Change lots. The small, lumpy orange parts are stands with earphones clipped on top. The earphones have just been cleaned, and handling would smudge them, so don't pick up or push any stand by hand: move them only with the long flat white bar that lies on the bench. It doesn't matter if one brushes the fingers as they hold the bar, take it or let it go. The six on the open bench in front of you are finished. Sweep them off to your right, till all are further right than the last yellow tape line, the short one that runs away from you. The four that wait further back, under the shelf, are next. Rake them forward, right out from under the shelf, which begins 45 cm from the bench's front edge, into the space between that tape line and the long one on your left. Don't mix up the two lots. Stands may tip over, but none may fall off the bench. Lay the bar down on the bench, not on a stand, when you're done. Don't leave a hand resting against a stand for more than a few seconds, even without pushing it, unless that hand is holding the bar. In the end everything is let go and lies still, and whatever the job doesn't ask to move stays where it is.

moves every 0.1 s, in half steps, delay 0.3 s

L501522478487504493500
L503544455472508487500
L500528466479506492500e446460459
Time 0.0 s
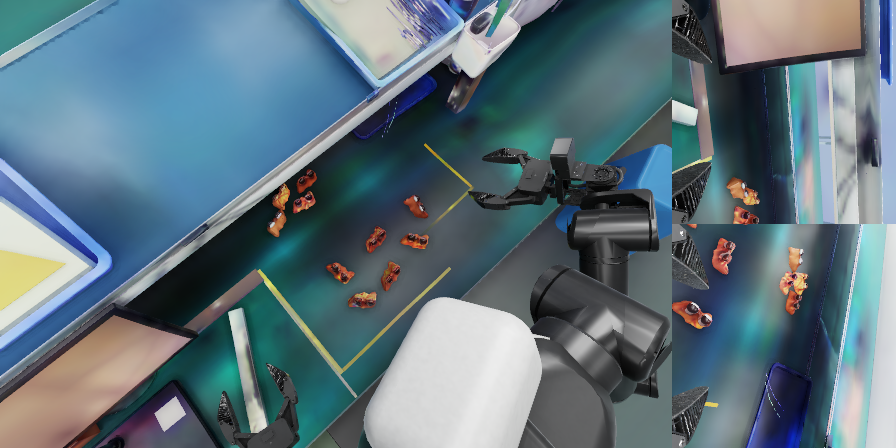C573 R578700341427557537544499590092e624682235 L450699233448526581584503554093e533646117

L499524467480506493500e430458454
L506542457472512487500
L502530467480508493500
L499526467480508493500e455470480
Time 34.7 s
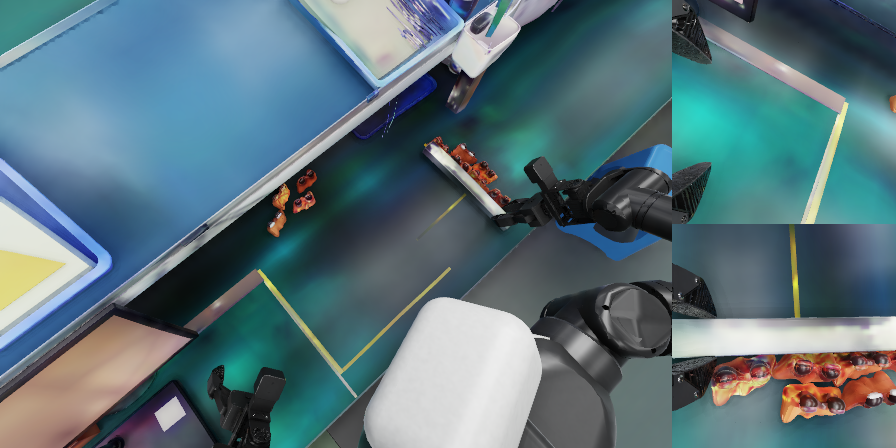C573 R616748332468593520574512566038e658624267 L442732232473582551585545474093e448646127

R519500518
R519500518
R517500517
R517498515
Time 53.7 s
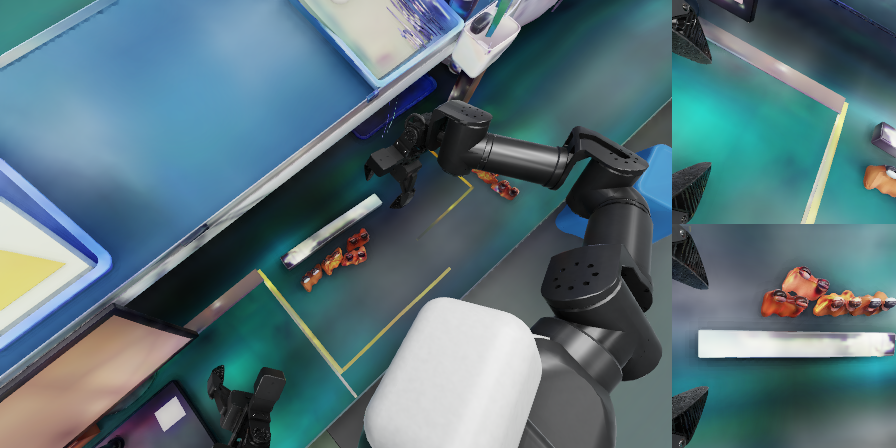C573 R527731339470592476439500580092e618653312 L442732232473582551585545474093e448646127

R503496500
hold
hold
hold
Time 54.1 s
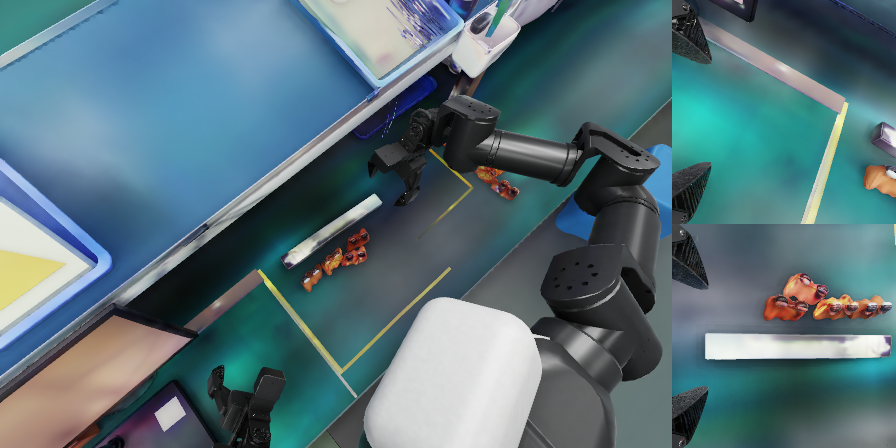C573 R528729339470592476439500580092e620651312 L442732232473582551585545474093e448646127

hold
hold
hold
hold
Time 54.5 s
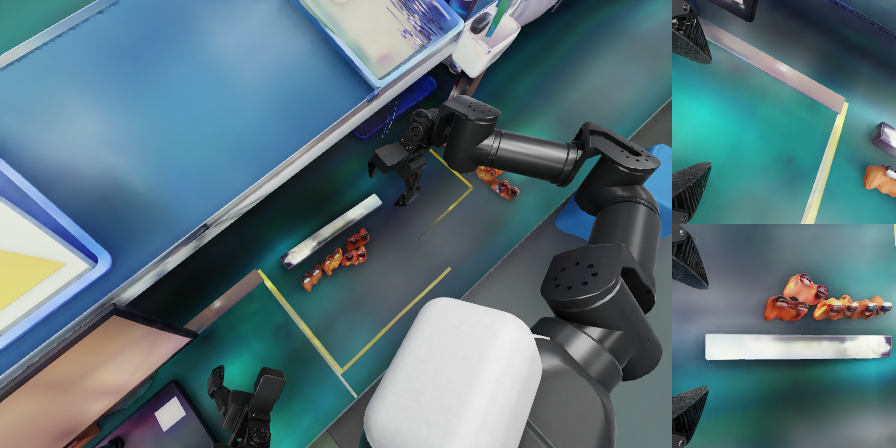C573 R528729339470592476439501580092e620651312 L442732232473582551585545474093e448646127

hold
hold
hold
hold
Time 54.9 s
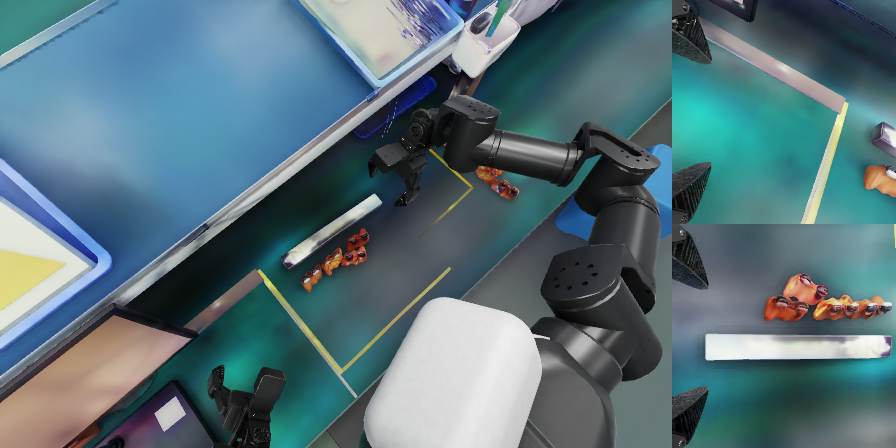C573 R528729339470592476439501580092e620651312 L442732232473582551585545474093e448646127

hold
hold
hold
hold
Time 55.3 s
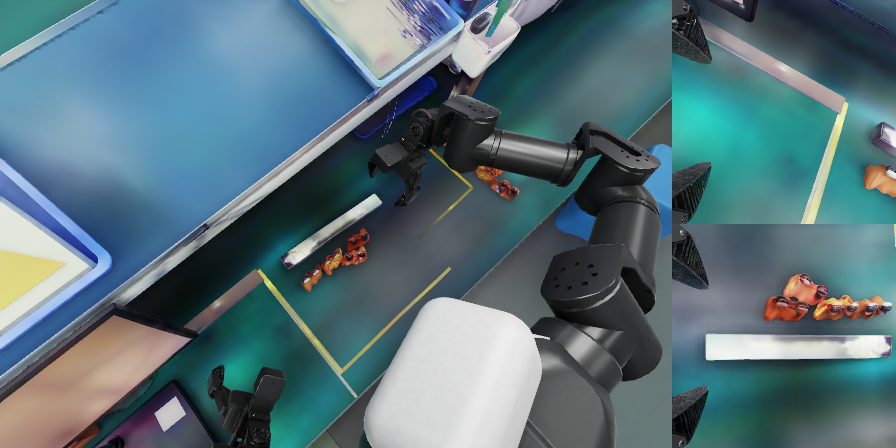C573 R528729339470592476439501580092e620651312 L442732232473582551585545474093e448646127

done
